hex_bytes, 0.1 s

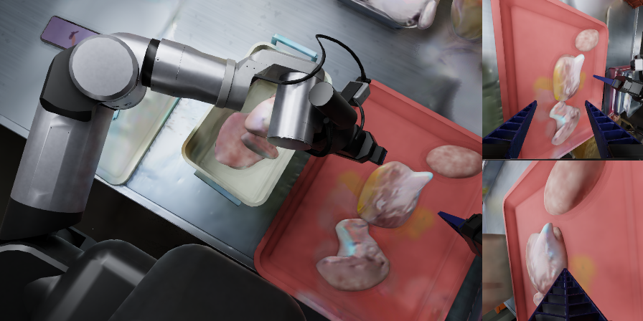R 465 846 42, -32 74 59, 60 64 -48, 0. L 243 728 156, 60 79 -6, 71 -57 -41, 80. Camera 914, 0 98 20, 100 0 0

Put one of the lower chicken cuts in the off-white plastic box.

800800800800800800FFF7B180992C7C88137E13A1
